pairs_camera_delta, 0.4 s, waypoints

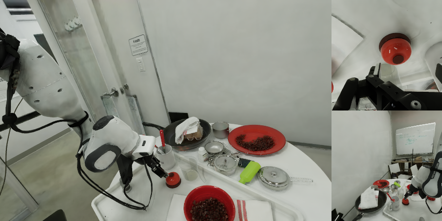R -13 250 693, 55 63 55, -43 -35 83, 80. Camera 578, -24 -89 -38

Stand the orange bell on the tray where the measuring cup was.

position x=+14 y=+27 z=+9 rotation rx=-4.0 ry=-1.9 rz=-7.9
